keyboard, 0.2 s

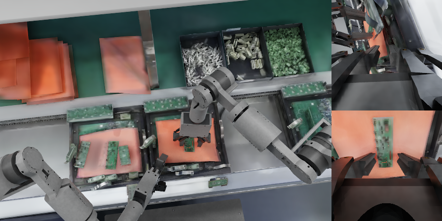R 87 1102 366, -2 100 -4, 100 2 -5, 50. L -11 1102 298, 34 58 75, -23 82 -53, 21. Camera 1238, 0 91 41, 100 0 0

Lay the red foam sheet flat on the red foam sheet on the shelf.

R> f5 z2 L> z3
